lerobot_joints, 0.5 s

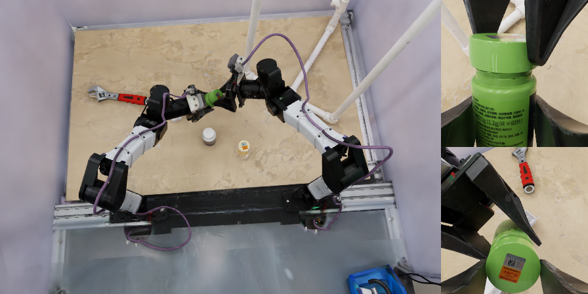R joints 28 90 65 1 -45 -3, 327 0 221, 24 92 -30, 91 -32 -26, 49. L joints -25 87 45 22 45 28, 330 35 170, 30 -92 -23, -94 -25 -23, 49. Camera -123 19 1215, 27 -1 -96, -6 -100 -1
{"right_j1.pos": 27.6, "right_j2.pos": 89.7, "right_j3.pos": 64.6, "right_j4.pos": 0.6, "right_j5.pos": -45.0, "right_j6.pos": -2.7, "right_grip.pos": 56, "left_j1.pos": -24.6, "left_j2.pos": 86.5, "left_j3.pos": 45.0, "left_j4.pos": 22.4, "left_j5.pos": 45.4, "left_j6.pos": 28.5, "left_grip.pos": 57}

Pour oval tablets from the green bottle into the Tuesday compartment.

{"right_j1.pos": 27.6, "right_j2.pos": 90.9, "right_j3.pos": 64.1, "right_j4.pos": 2.4, "right_j5.pos": -46.6, "right_j6.pos": -3.1, "right_grip.pos": 6, "left_j1.pos": -15.8, "left_j2.pos": 84.7, "left_j3.pos": 48.0, "left_j4.pos": -2.5, "left_j5.pos": 47.6, "left_j6.pos": 42.0, "left_grip.pos": 8}
